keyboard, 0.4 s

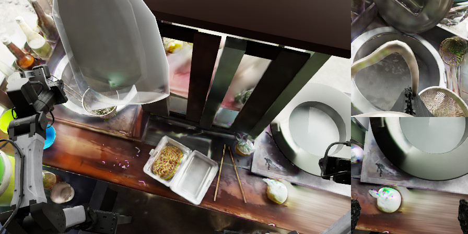R 486 757 149, 6 89 44, 99 0 -15, 94. L -395 764 433, 9 51 86, 96 -26 6, 3. Camera 1065, 0 93 37, 100 0 0

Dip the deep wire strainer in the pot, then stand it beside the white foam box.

L> d25 f4 s51 k1 x3
